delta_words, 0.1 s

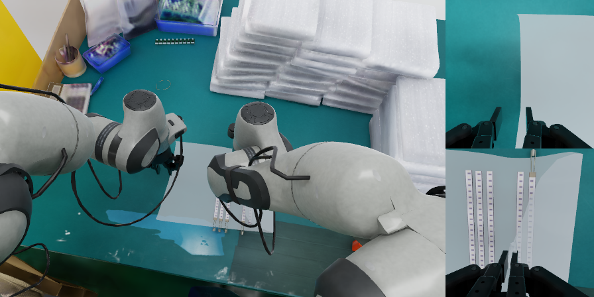R 64 881 375, -1 100 0, 99 1 -10, 9. L -180 897 422, 0 100 0, 99 0 -10, 34. Camera 954, 0 87 49, 100 0 0

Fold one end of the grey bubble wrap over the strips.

R left 5 down 15 away 1 tipaway 0 close 8 L right 0 open 1
